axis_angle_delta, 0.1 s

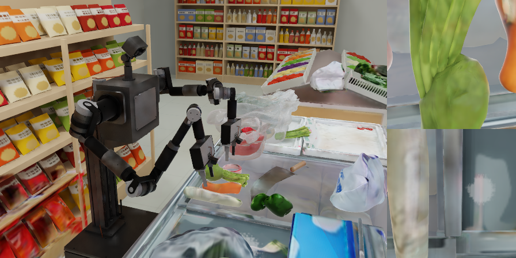R 603 -317 158, 21 0 -98, 2 -100 0, 81. L 624 -68 162, 2 -9 -100, -6 -99 9, 82. Base. Camera 1040 -1626 877, -34 88 -34, 93 36 0

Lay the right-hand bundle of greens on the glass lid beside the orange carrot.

done
